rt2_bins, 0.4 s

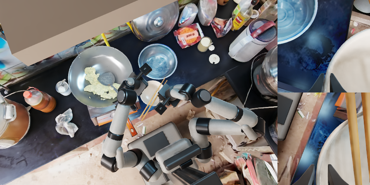R 271 -45 282, 6 34 -94, 90 38 20, 13. L 388 -16 283, -1 -63 -78, -96 -21 19, 5. Camera 127 155 1231, 24 -12 -96, -45 -89 0

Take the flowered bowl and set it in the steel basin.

0 128 128 128 129 127 128 255 128 128 128 128 128 128 255
